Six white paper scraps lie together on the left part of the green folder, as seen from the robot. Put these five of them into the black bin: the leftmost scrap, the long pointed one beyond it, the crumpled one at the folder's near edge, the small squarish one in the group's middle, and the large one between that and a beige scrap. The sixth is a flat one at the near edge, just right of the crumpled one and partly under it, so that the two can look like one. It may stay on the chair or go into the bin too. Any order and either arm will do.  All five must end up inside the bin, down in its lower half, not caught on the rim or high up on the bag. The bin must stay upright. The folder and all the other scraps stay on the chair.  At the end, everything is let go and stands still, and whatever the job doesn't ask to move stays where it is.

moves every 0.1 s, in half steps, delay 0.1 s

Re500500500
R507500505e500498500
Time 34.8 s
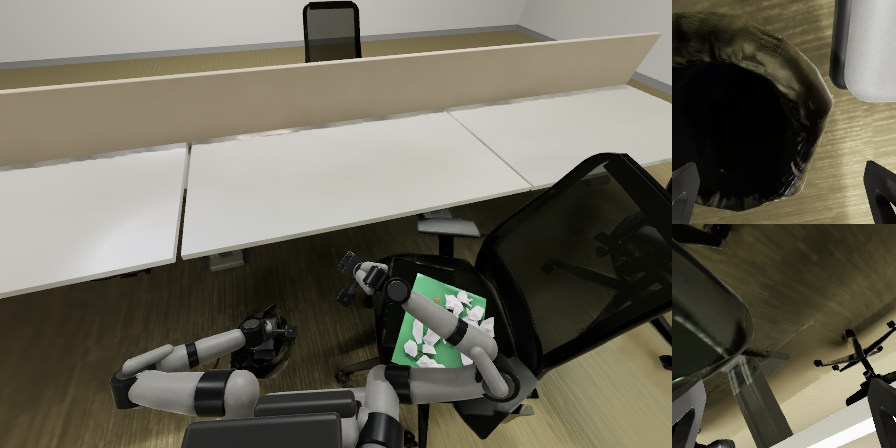C547 R520700385497583556417466545090e592680302 L441771353501600498506498400089e388684299

R511500510498502499500e500496500 L497500503
R515496512497500497500e499492502
R518496515e499488502
R524492521496500499500e500484500
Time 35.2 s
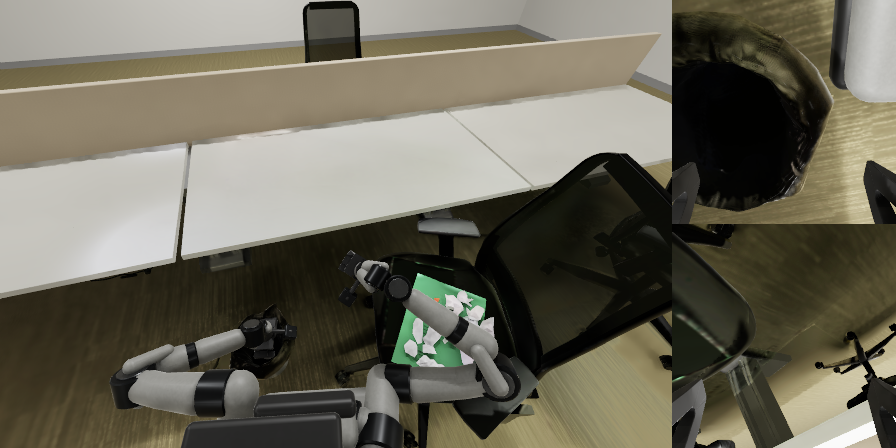C547 R522701387498584554417469546090e592679302 L441771353501600498506498400089e388684299

R525488519497500497500e497482501
R529484521499500497500e498482499
R533488520498498495500e499478497
R535484521495498496500e499478497
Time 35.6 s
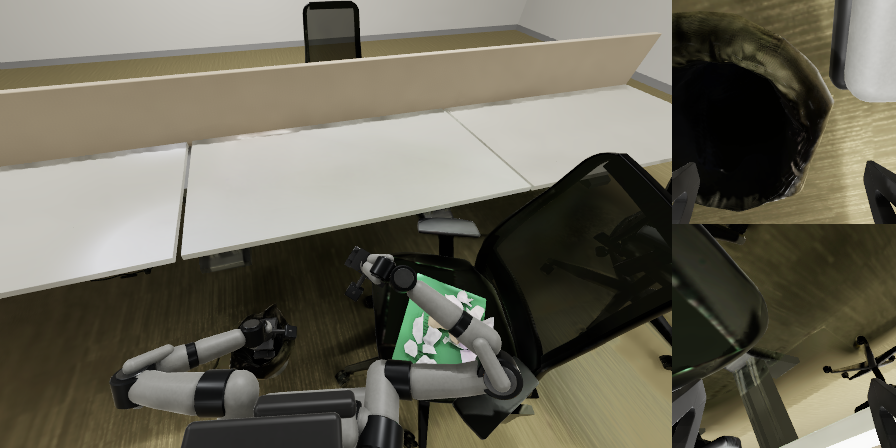C547 R528701390501587550415474546090e591675302 L441771353501600498506498400089e388684299

R539478522497500497500e497476497
R543486517495500496500e498474493
R545492511493498495500e497472490
R545484509495498496500e498472489
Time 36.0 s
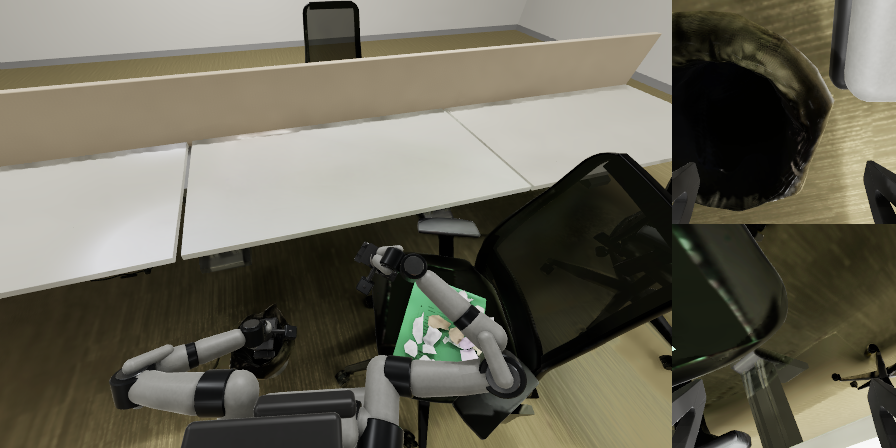C547 R536700393503589545414480547090e591670302 L441771353501600498506498400089e388684299

R548482508494498498500e496472486
R548488502494498498500e496474486
R550492496492498497500e498476482
R546494489492496497500e496476482
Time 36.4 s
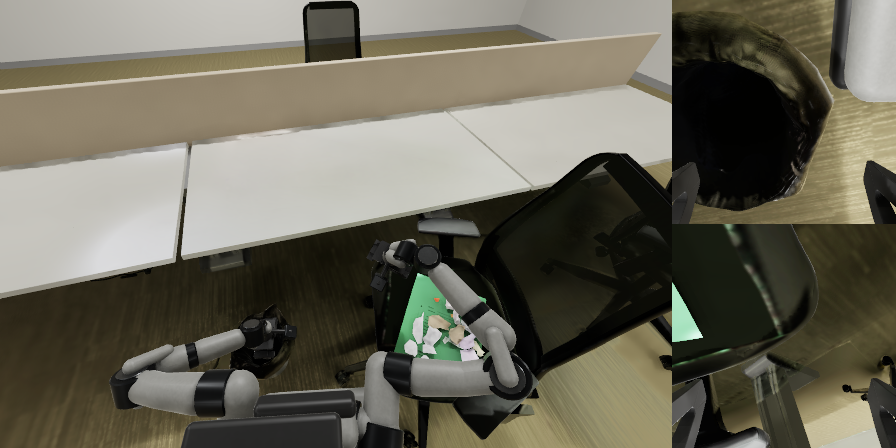C547 R546700393505592538413486547090e590664299 L441771353501600498506498400089e388684299

R550496485492496499500e495476479
R546500478492496499500e495478477
R545500475492496499500e496480475
R540502470491494501500e494482475
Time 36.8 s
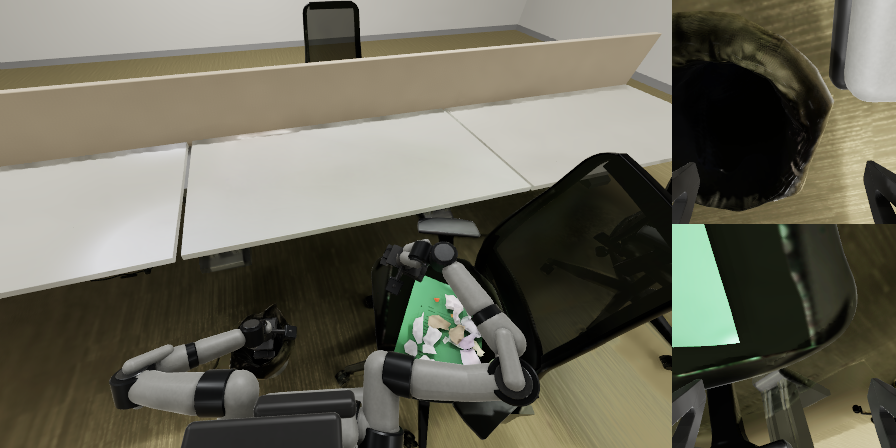C547 R557702388506595530412492546090e589660295 L441771353501600498506498400089e388684299

R540508465489494500500e494484475
R537514460489496500500e495486473
R535516455489496500500e495488473
R530514455489494502500e495490473
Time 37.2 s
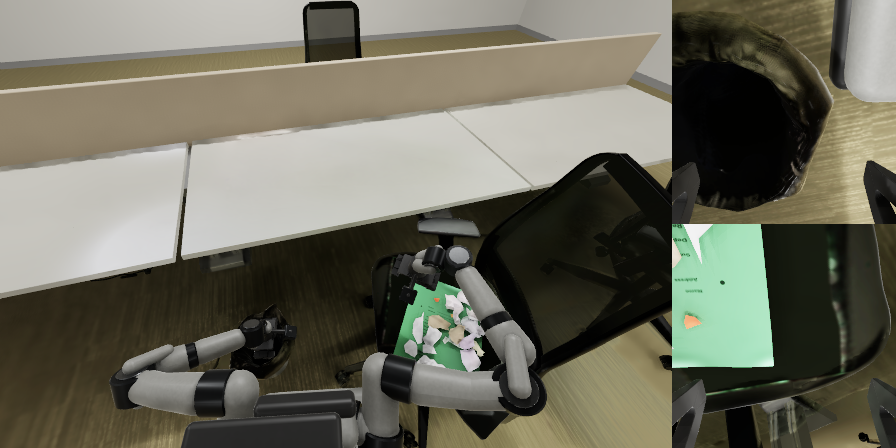C547 R566707378505598519410497543090e588657289 L441771353501600498506498400089e388684299

R524514455490492503500e494492475
R525520452489494502500e495494473
R525522452489494500500e494496475
R520516454491494501500e496496475
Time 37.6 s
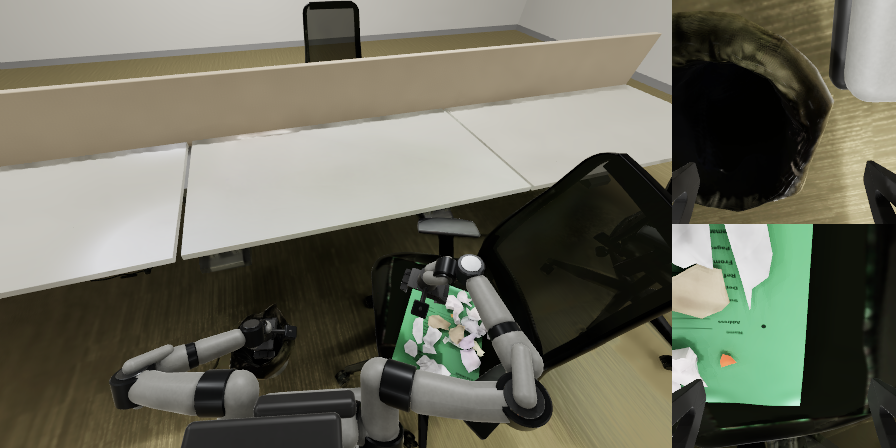C547 R570711369503599511408499539090e587655284 L441771353501600498506498400089e388684299

R516518455490494503500e495498477
R514516460492494504500e496500482
R510516465493496502500e497500484
R508514471495496502500e498502487
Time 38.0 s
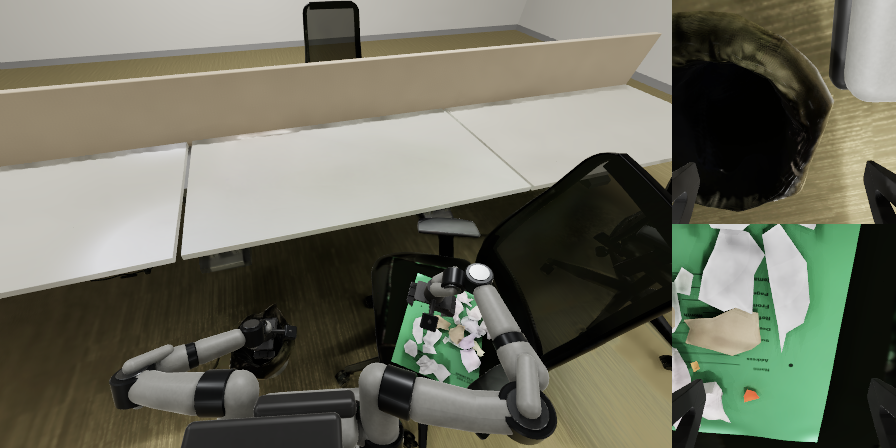C547 R573716359502600503406500535090e586655280 L441771353501600498506498400089e388684299

R506510477495496502500e498502489
R505506485e498500493
R503504492e499500496
R502504494e501500498
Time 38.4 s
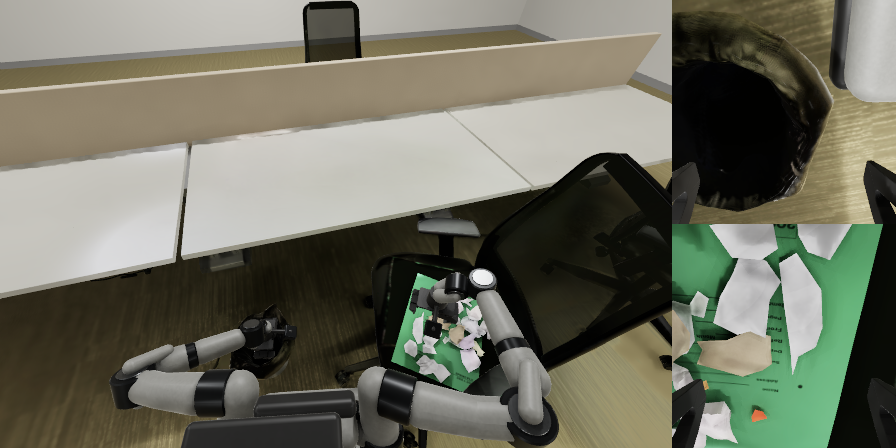C547 R574717355501600501406501533090e586655278 L441771353501600498506498400089e388684299

hold
hold
hold
hold
R489508502498494499460
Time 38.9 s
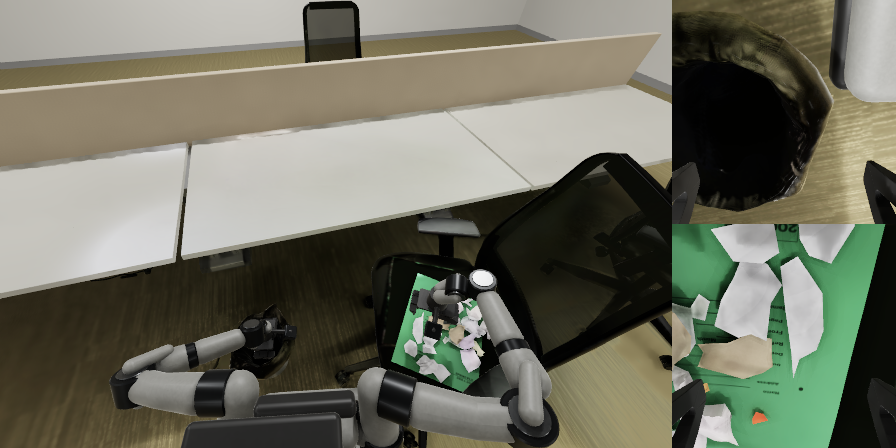C547 R574718355501600501406500533090e586655277 L441771353501600498506498400089e388684299

R477514507500490500460
R476526509500486500469
R479530505499486502489
R487522502497490501500
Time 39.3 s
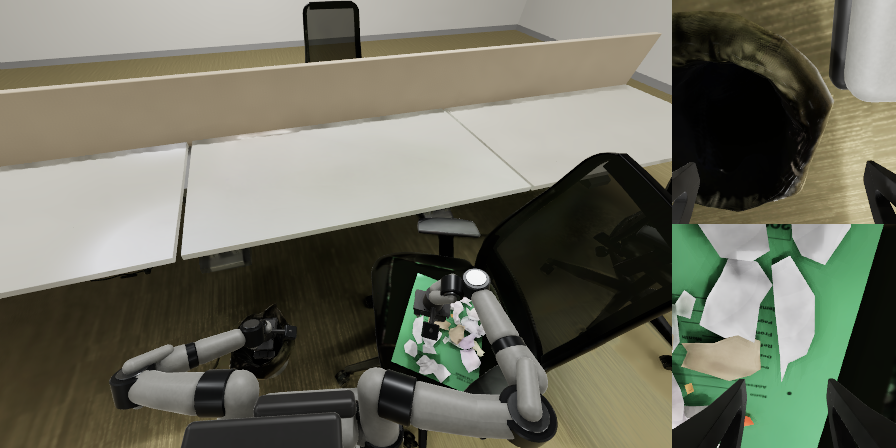C547 R572720356501600502404501528044e586656279 L441771353501600498506498400089e388684299

R490518499
R494522498
R496524499
R496520501
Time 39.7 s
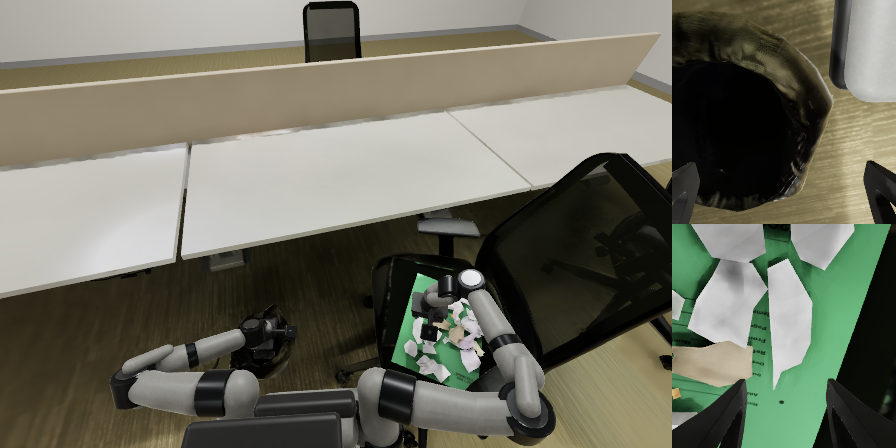C547 R572724356501600501403501524044e587657280 L441771353501600498506498400089e388684299

R494520500
R494520500
R494520500
R496512501
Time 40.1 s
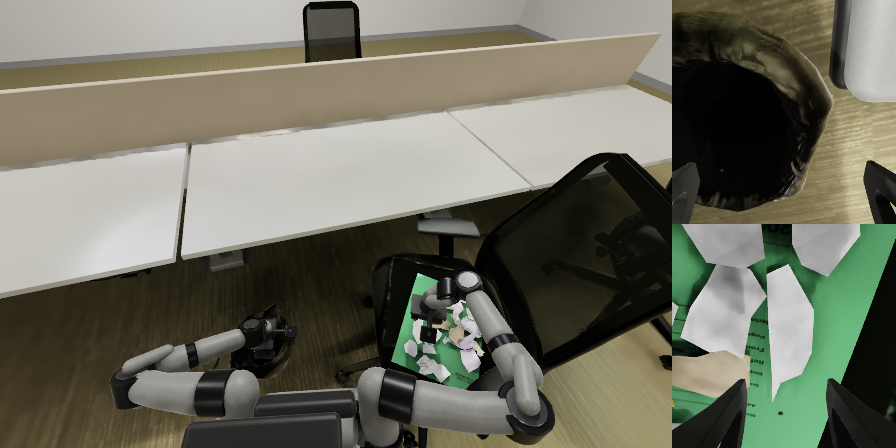C547 R571727356501600501403501524044e587657281 L441771353501600498506498400089e388684299

R496508501
R496506501
R496506501
R496506501
R496504501
R496504501
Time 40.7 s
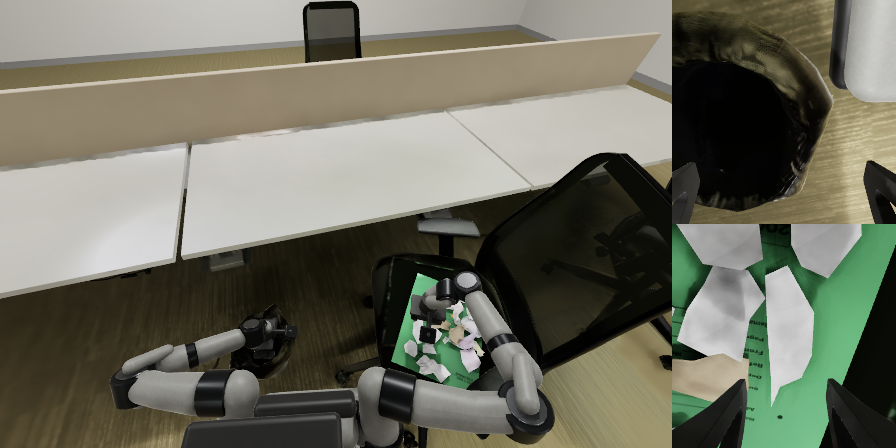C547 R571727356501600501403501524044e587657281 L441771353501600498506498400089e388684299

hold
hold
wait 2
R500524500
R497548501
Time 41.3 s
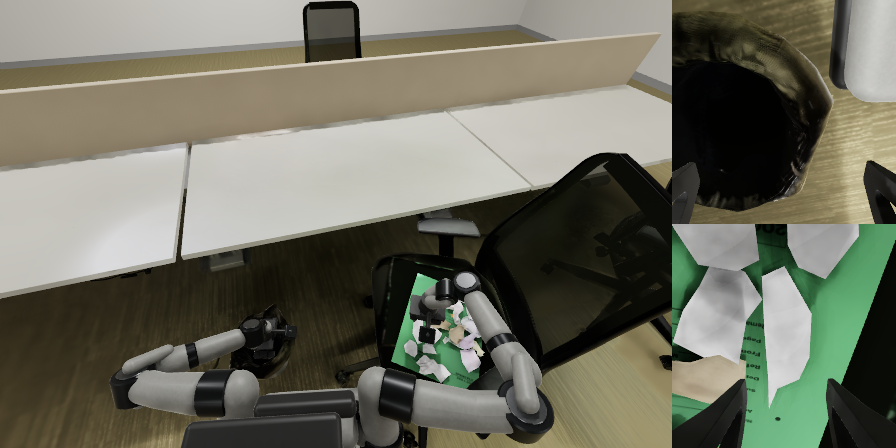C547 R571728356501600501403501524044e587658281 L441771353501600498506498400089e388684299

R496556499
R496548501
R499532502
R500524500
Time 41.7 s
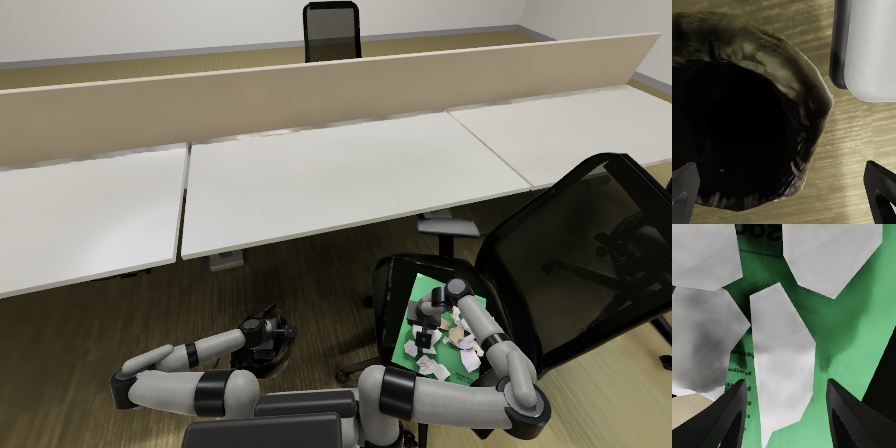C547 R570738356501600500403501524044e588659283 L441771353501600498506498400089e388684299

R500512500
R500506500
R500502500500500500460
R502502501500500500460
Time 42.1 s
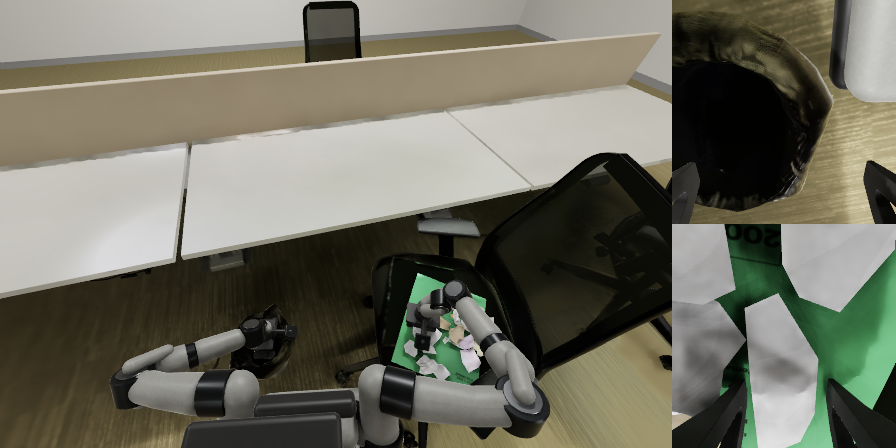C547 R570741356501600500403501524029e588660284 L441771353501600498506498400089e388684299

R502500501500500500471
R500500500500500500472
R502500501500500500472
R500500500500500500472
R500474500
R502450501
R504430501
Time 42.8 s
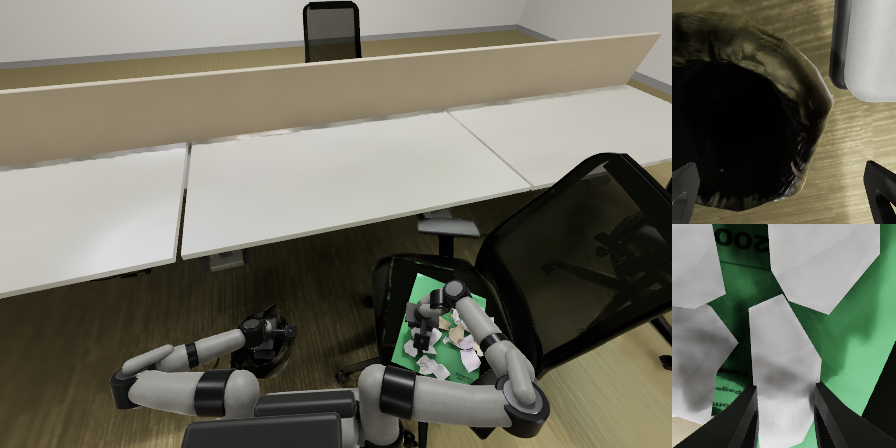C547 R569739356499600499403499524028e588659284 L441771353501600498506498400089e388684299

R509420505
R510448501
R511478500
R510494497
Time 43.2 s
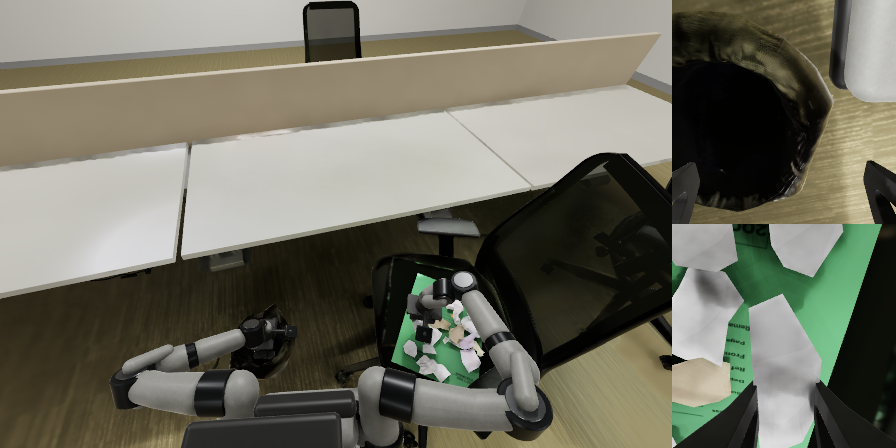C547 R568728357499600500403499523028e587658282 L441771353501600498506498400089e388684299

R508496496
R508496496
R508496496
R505498498
hold
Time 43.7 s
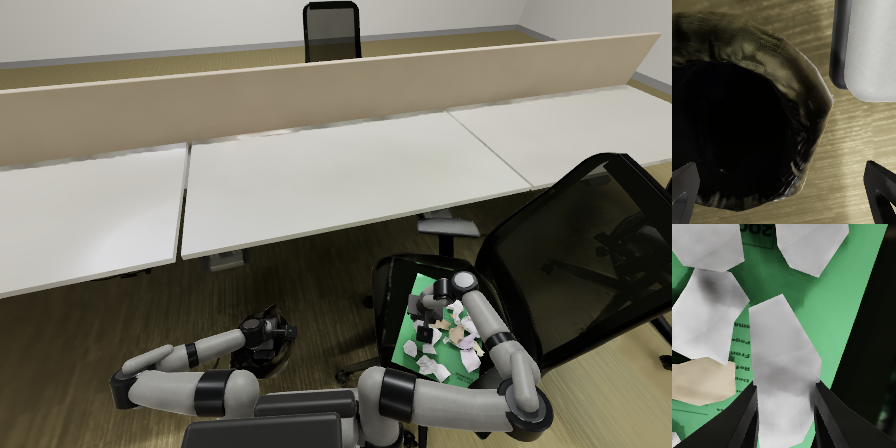C547 R569728356500600500403500523028e587658282 L441771353501600498506498400089e387683299

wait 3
R477498517 L486494491
R454498535502504501490 L472488482500502500500
R433502547 L463482479502504501500
R426504542502500501490 L464482477e503446454
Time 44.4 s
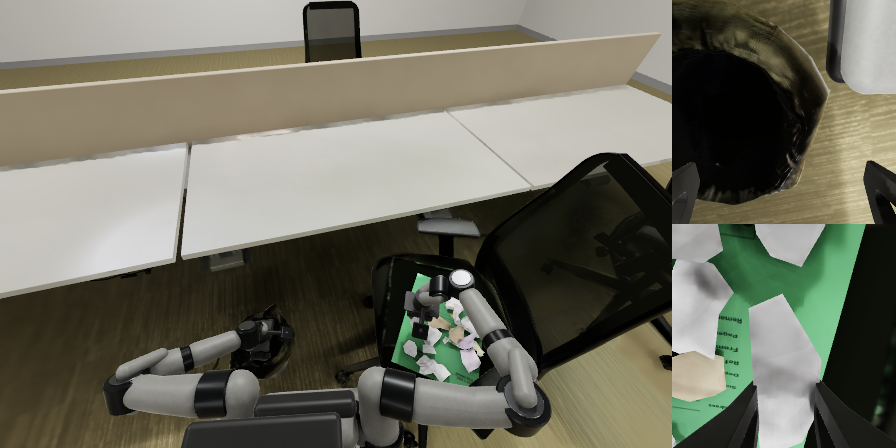C547 R566728360500600500404500526028e588659285 L437770351502600498505498400089e387680295

R427506540500500500490 L465482479502504501500e509446456
R426508536 L460478488
R422510534501502503490 L458478494506502502500
R422510530 L459482484
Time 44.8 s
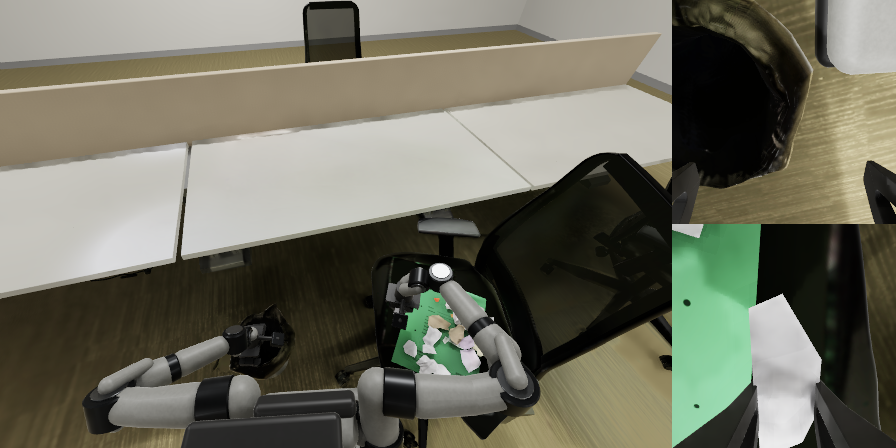C547 R553729367501600500404501528028e588663293 L431767346502600498502498400089e388671286

R423512526 L464484477499504502500
R421516526499500502490 L465482479
R422516524500502500490 L465484477502504501500
R423518520 L464486475
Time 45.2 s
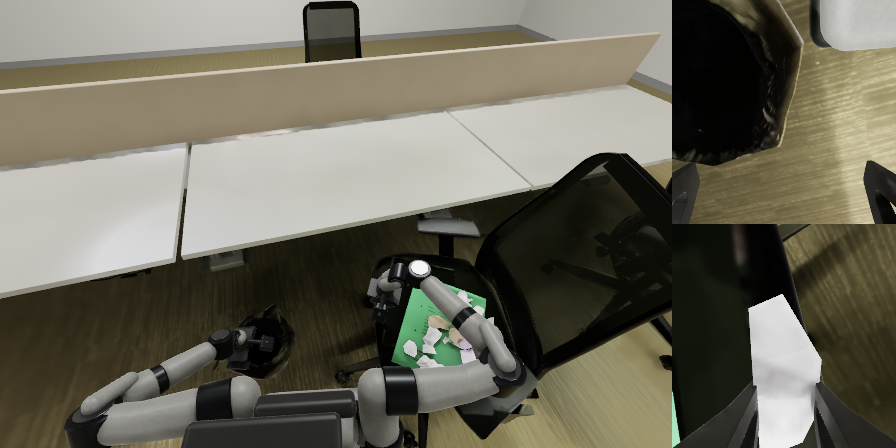C547 R539731373500600500405500531028e588668302 L423764342502600499500499400089e389666276

R422520517502500501490 L464484475499504502500
R423524515 L465484477
R422528511499500502490e477516549 L465484477502504501500
R422528511501502503490e473512546 L462486474
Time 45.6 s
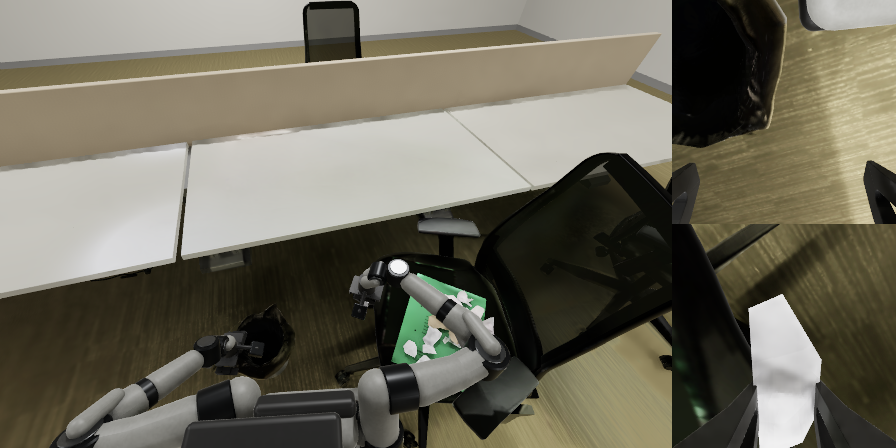C547 R525735376500600500405500532028e585672312 L417762337502600499497499400089e392662267

R424518518505502504490 L459486477501502503500
R421510521508502507490 L455488478e520502450
R421522515504502506490 L458488475499504502500e518506449
R421528508504500506490 L458478487503506503500
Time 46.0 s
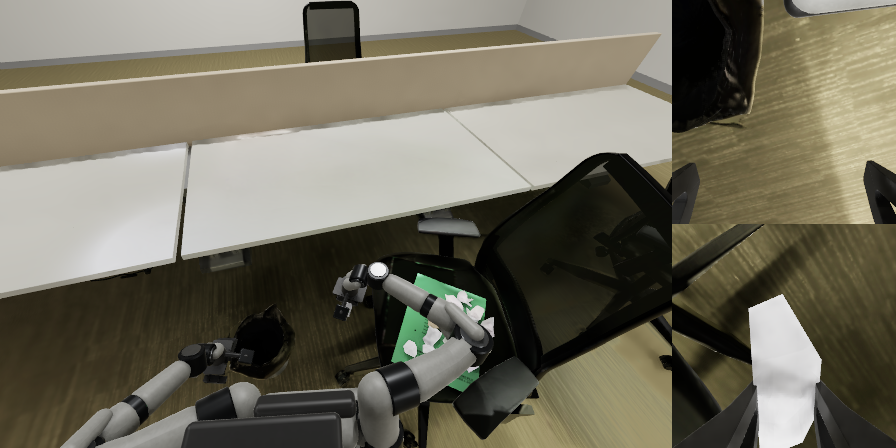C547 R511739378499600502406499534028e580676320 L410761330503600497496497400089e395660258

R421530507502500507490e467516541 L460472499507506505500
R422532505502502507490e463514540 L459484479
R423526509506504506490 L457488472499502502500
R418518510507502509490 L458488475
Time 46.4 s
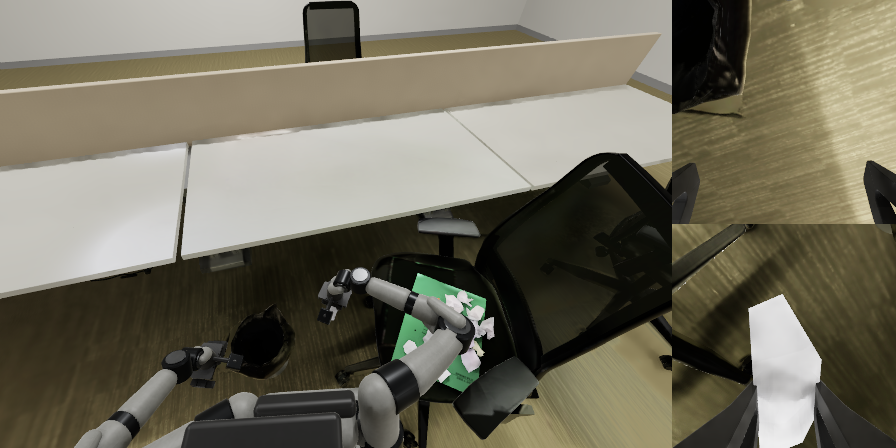C547 R498747379497600502407497536028e574680328 L403758327502600500492500400089e398660251

R420526504506500508490 L458488475501502503500
R423534503504502508490 L460490475499504502500
R422536500504502508490 L465490477
R422534500503502510490 L468492483
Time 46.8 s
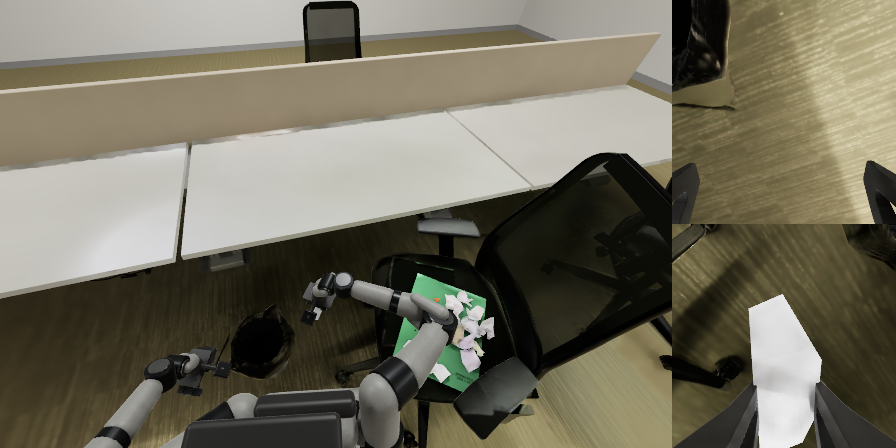C547 R485751381494600506408492538028e567685335 L396756322502600499490500401089e401659245

R422534498503502510490 L469490485501502503500
R425536497504502508490e455528527 L480492491e505508485
R424536495504502508490e451528525 L490494499
R423532496505502510490
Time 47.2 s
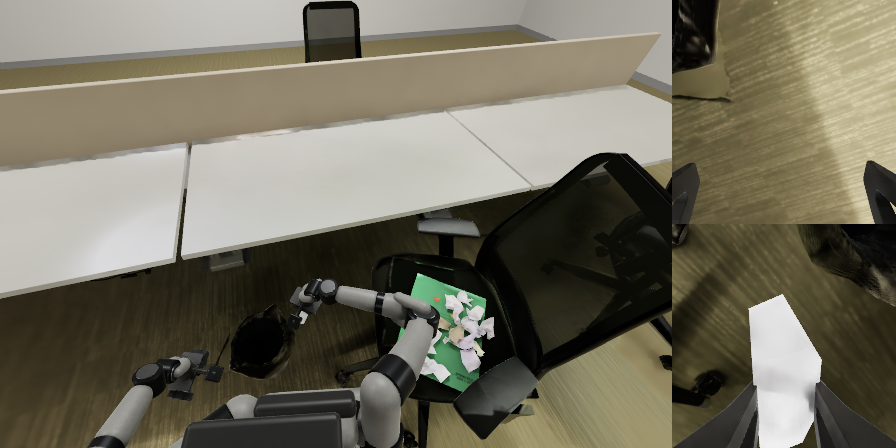C547 R472759380490599507409488539028e559692340 L392755320502600500489500401089e403660242

R422532498505502510490
R425540495505502510490
R424540493505502510490
R425538491503502510490
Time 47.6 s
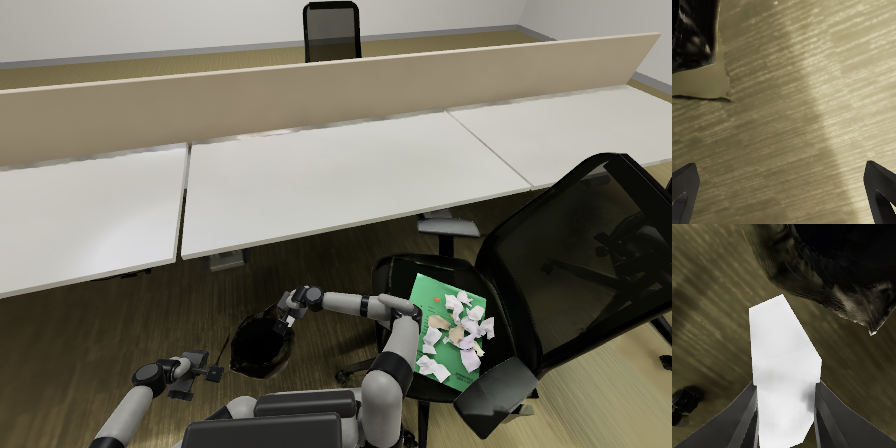C547 R457767380486598511410482541028e549699344 L392755320502600500489500401089e403660242

R425538491503502510490
R427538491505502510490
R427540490505502510490
R427540490505504510490
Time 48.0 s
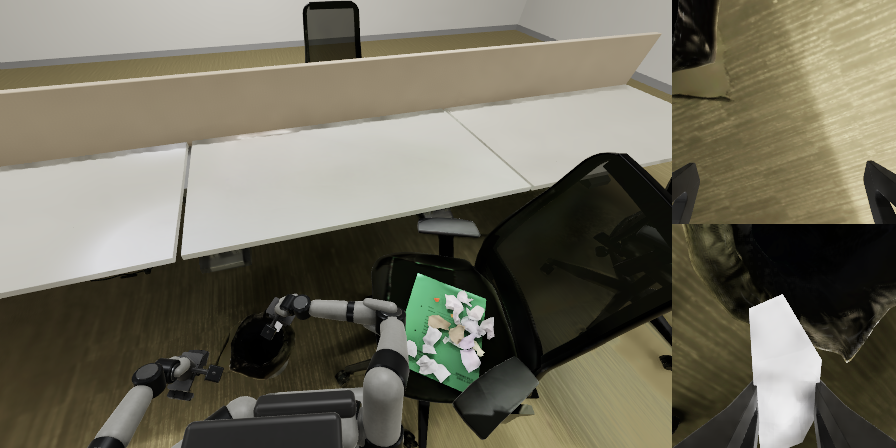C547 R447775379482598513412479542028e540706346 L392755320501600500489500401089e403660242

R427540490505504510490
R428540488504502512490
R434536490504502512490
R444532491503502510490
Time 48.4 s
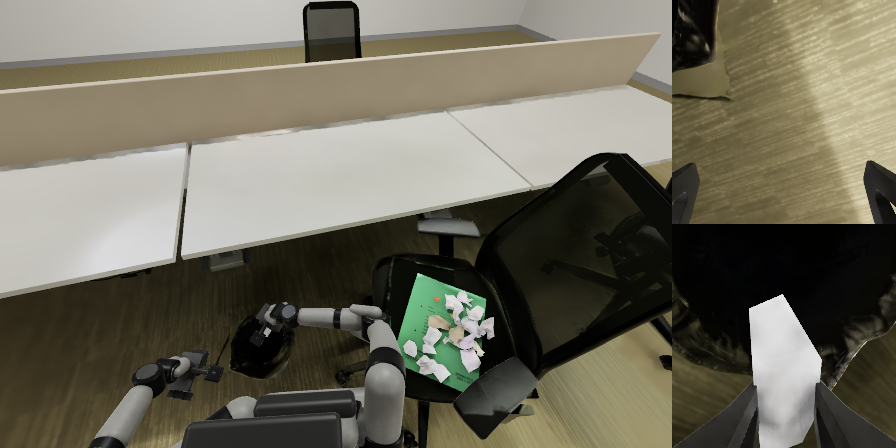C547 R435784378478596515414473544028e531713345 L392755320501600500489500401089e403660242

R452524492502502507490
R466510495502500505490
R470508494504500506490
R473510499504502508490
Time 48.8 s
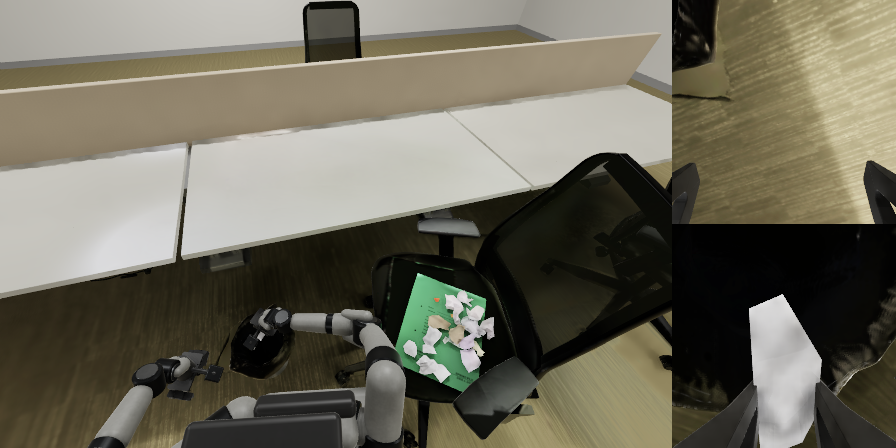C547 R429789377476596516415471544028e525717344 L392755320501600500489500401089e403660242

R474512495502502507490
R476508496
R477504498
R477504498
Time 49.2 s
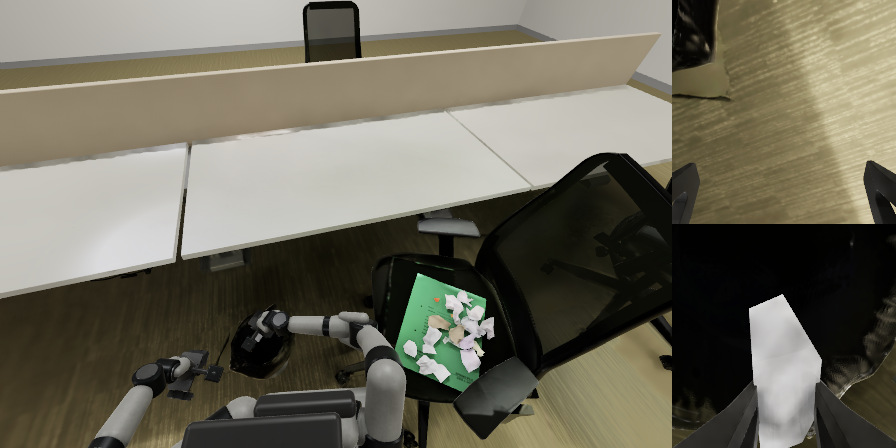C547 R426792377475595517416470545028e522719343 L392755320501600500489500401089e403660242

R480504497502502505490
R480502495502502505490
R479502495502500505490
R483500500
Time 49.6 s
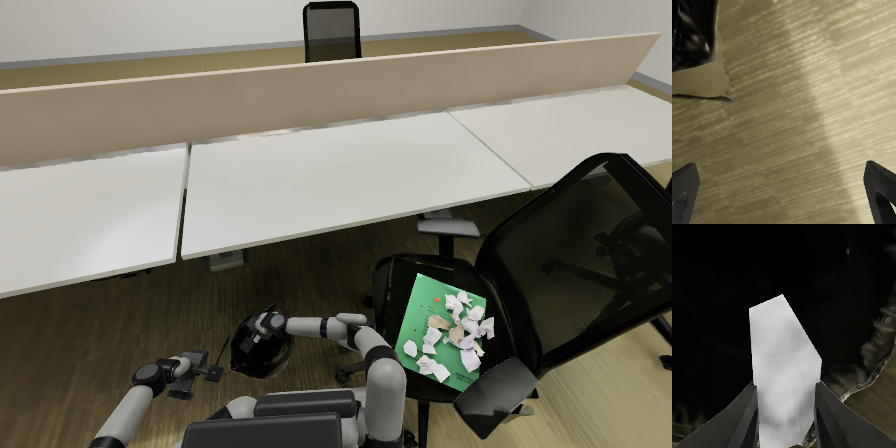C547 R424793376474595517416469545028e521720343 L392755320501600500489500401089e403660242

R487498500502500505533
R487496500502500505533
R489496500503500503529
R490496499503500503509
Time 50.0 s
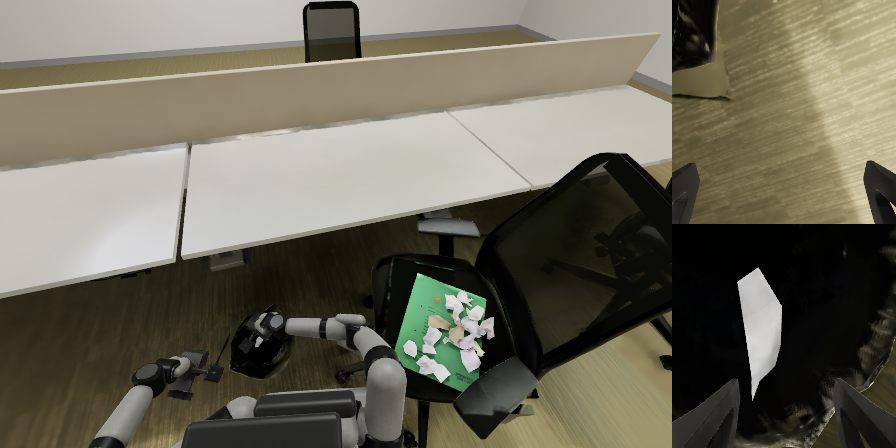C547 R424794377474595517417468545055e520721343 L392755320501600500489500401089e403660242

R490496499
R492496499
R496496501
R496496501
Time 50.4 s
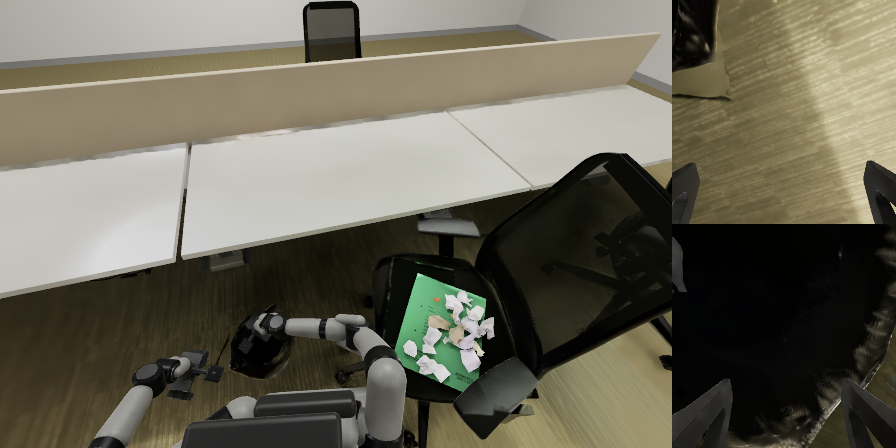C547 R423794376473594518417467545060e520721342 L392755320501600500489500401089e403660242

hold
hold
hold
hold
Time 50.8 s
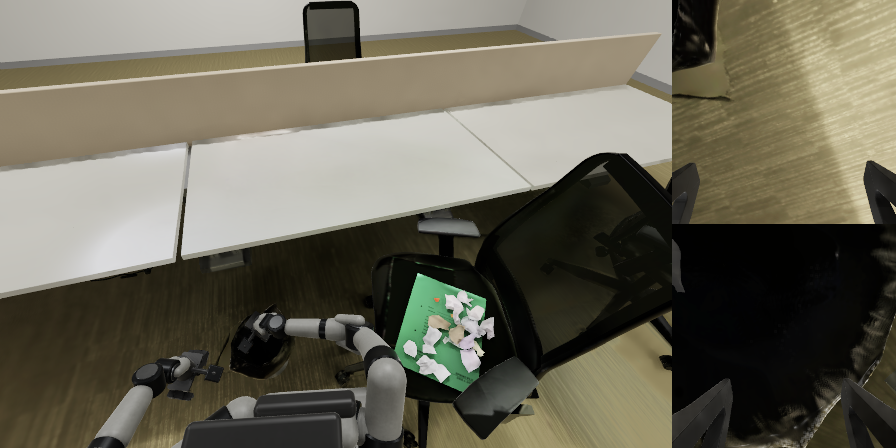C547 R423793377472594519417467545060e520720343 L392755320501600500489500401089e403660242

R521478501497502497500
R540458499494504494500
R568438500491504490500
R586430513492508487500
R597430515493508485500
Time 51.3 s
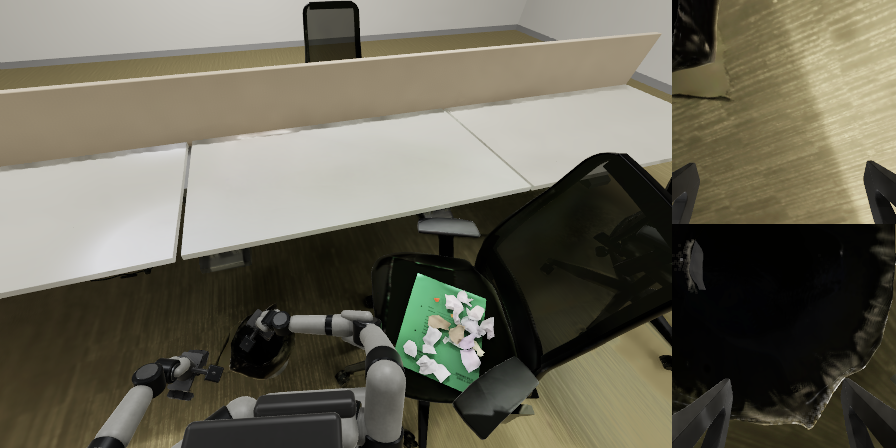C547 R429784374475596515417471547060e527716344 L392755320501600500489500401089e403660242

R595432508492506487500
R595434506492506487500
R600434505492506487500
R600436505494506487500
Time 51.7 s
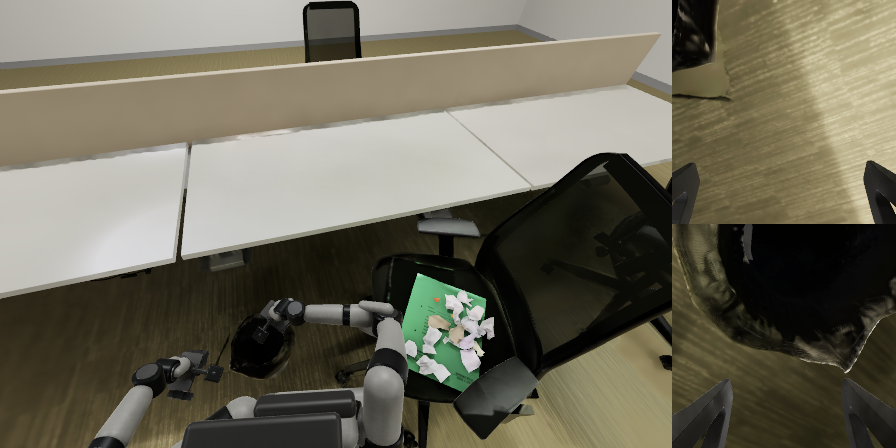C547 R446770374482598510417480551060e541706346 L392755320501600500489500401089e403660242

R601436501494506487500
R602438499492506487500
R602438498492506487500
R603442496493506489500
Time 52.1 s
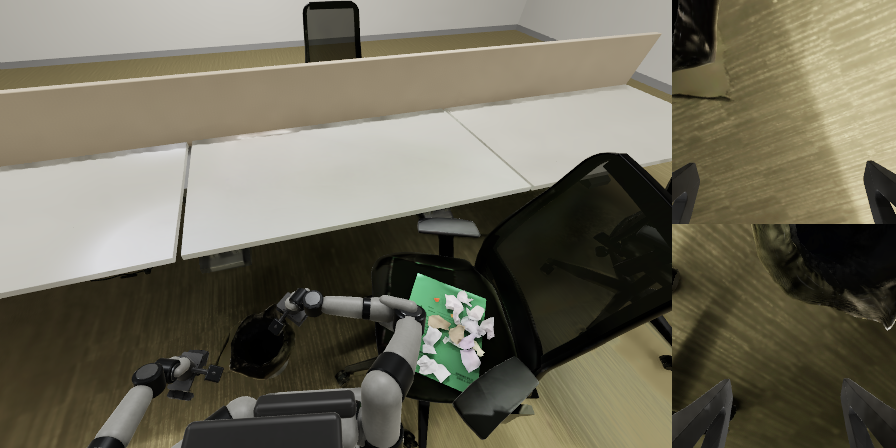C547 R464757374489599506418488556060e555695342 L392755320501600500489500401089e403660242

R603444491493504489500e564422457
R594452492493504489496e551422456
R582454497497504490500
R570460488496502492500
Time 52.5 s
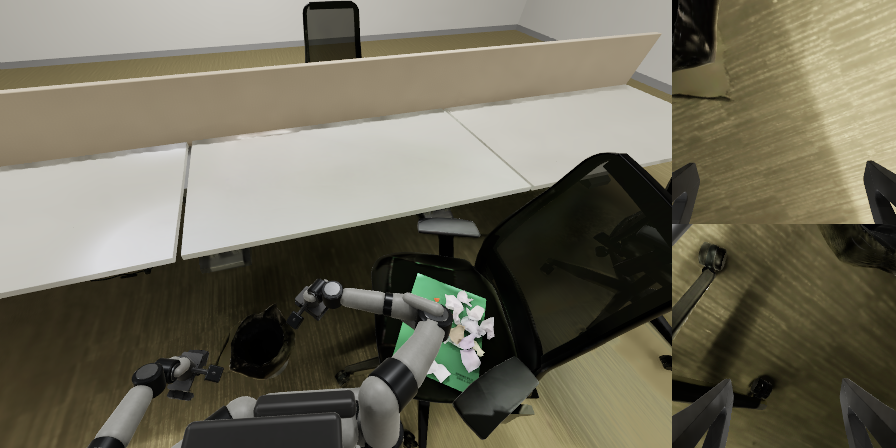C547 R484746372496600501419496559056e567681334 L392755320501600500489500401089e403660242

R570462486494504492500
R572460489496504492500
R570464488496502492500e527440446
R571464484496502492500e524438443
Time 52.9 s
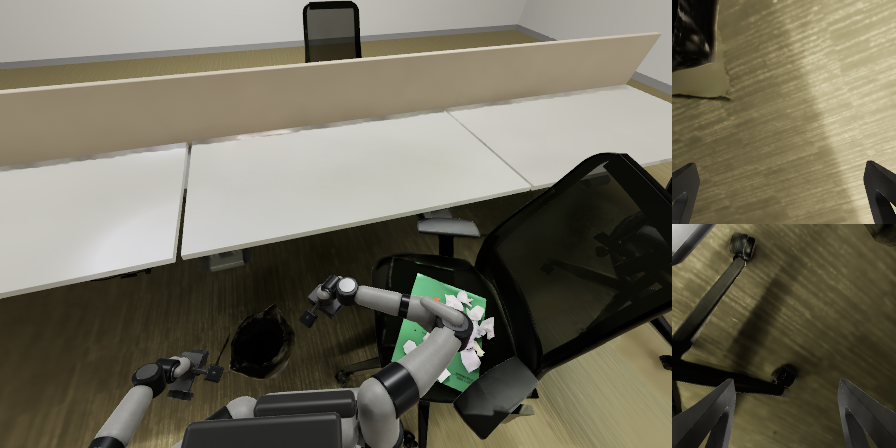C547 R496740369500600497420502560056e574674325 L392755320501600500489500401089e403660242

R572462487498504493500
R572462489499506496500
R568466481498504495500
R571466478496502494500e517456434
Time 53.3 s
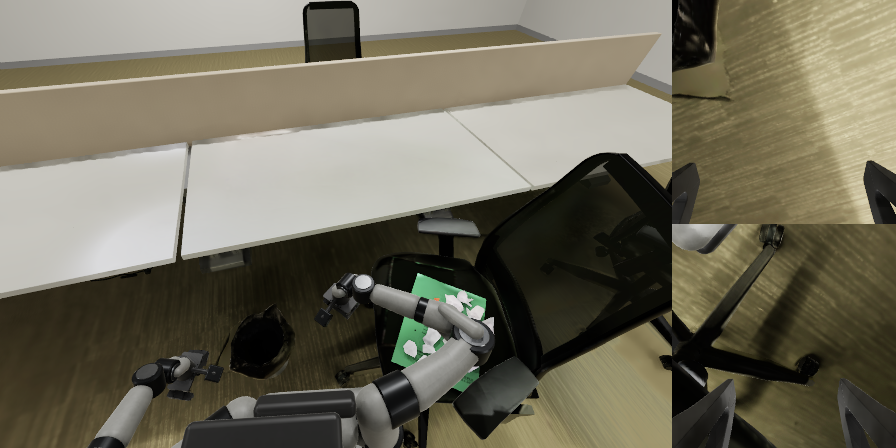C547 R508735367503600496422504562056e579666315 L392755320501600500489500401089e403660242

R571468478496502494500e512458430
R571468478499504496500
R571468478501506496500
R571472474499506497500
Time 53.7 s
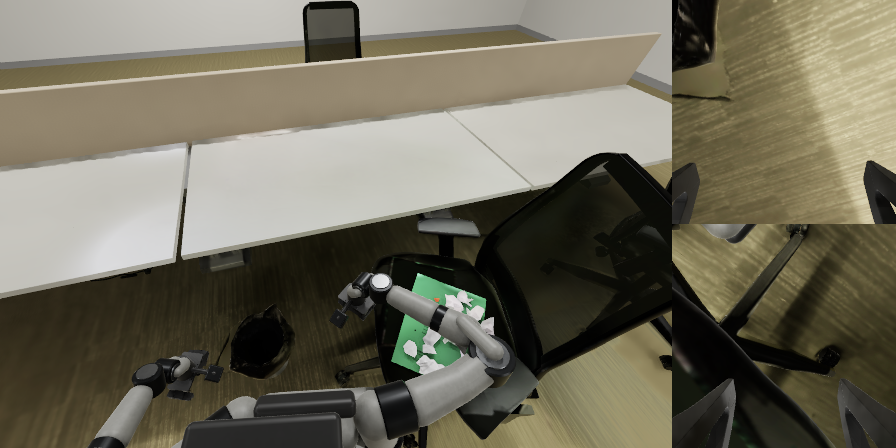C547 R521729363505600495423507563056e582660303 L392755320501600500489500401089e403660242

R567476466
R569478465497504497500
R568480462
R567482460
